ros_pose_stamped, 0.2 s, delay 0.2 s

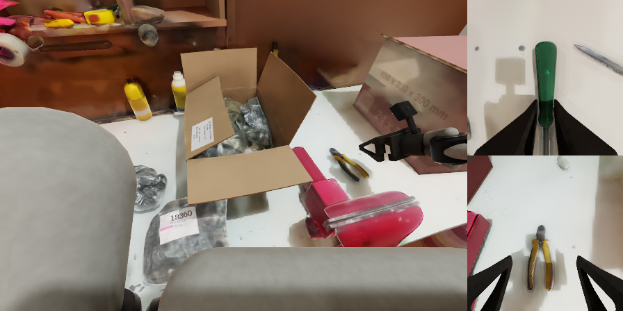R 490 -360 127, 72 26 -64, 35 -94 2, 81. L 399 715 22, 60 22 -77, 12 -97 -19, 21. Base. Camera 63 60 517, 70 0 -72, 0 -100 0
right_pose: {position: {x: 0.4902, y: -0.3600, z: 0.1273}, orientation: {x: -0.890, y: -0.166, z: -0.419, w: 0.066}}
right_gripper: {position: 0.0814}
left_pose: {position: {x: 0.3994, y: 0.7151, z: 0.0221}, orientation: {x: -0.941, y: -0.029, z: -0.320, w: 0.109}}
left_gripper: {position: 0.0210}
base: {forward: 0.0000, left: 0.0000, turn_left: 0.000}

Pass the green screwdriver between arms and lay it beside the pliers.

right_pose: {position: {x: 0.4898, y: -0.3584, z: 0.1271}, orientation: {x: -0.891, y: -0.166, z: -0.418, w: 0.069}}
right_gripper: {position: 0.0825}
left_pose: {position: {x: 0.4015, y: 0.7045, z: 0.0316}, orientation: {x: -0.943, y: -0.018, z: -0.318, w: 0.096}}
left_gripper: {position: 0.0000}
